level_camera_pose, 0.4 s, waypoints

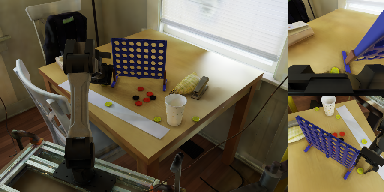R -198 714 1093, 18 60 78, 98 -1 -22, 53. Camera 726, 0 59 81, 100 0 0
R451679523518560578598499478053

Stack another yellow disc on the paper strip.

R450679524515558580598500481052
